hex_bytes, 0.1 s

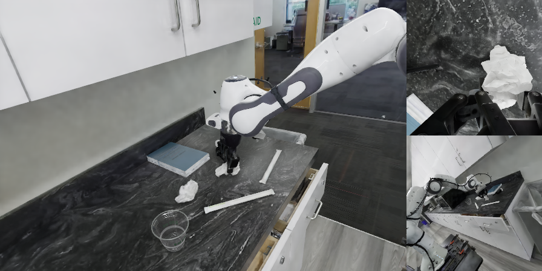R 38 530 766, -12 99 8, 22 11 -97, 37. Camera 562, -5 45 89, 99 11 0

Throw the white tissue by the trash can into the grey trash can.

82A79C6FE82F7DD859FFF
